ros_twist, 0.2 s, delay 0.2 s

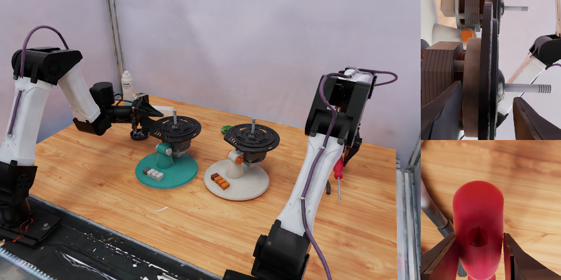R 476 -412 51, 14 1 -99, 8 -100 0, 28. L 400 121 126, 35 -94 -1, 2 0 100, 35. Camera -369 -308 585, 81 28 -52, 33 -94 1

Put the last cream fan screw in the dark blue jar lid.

right_twist: {linear: {x: 0.001, y: -0.001, z: -0.031}, angular: {x: 0.01, y: 0.01, z: -0.02}}
right_gripper: {position: 0.000}
left_twist: {linear: {x: 0.004, y: 0.000, z: 0.004}, angular: {x: 0.00, y: -0.01, z: 0.02}}
left_gripper: {position: 0.036}
